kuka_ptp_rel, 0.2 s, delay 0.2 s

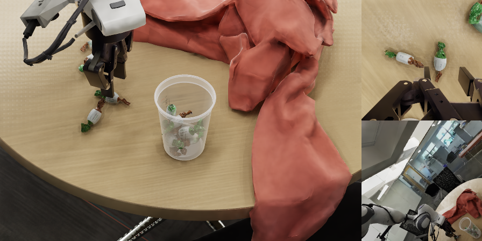R joints 45 62 -19 -101 43 157 42, 543 227 45, 0 0 -100, 75 66 -1, 44. Camera 295 -461 768, 32 58 -75, 88 -47 1

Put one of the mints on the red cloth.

PTP_REL {A1 -0.19, A2 0.99, A3 0.20, A4 0.82, A5 0.21, A6 0.18, A7 -0.06}
GRIP(43.9)
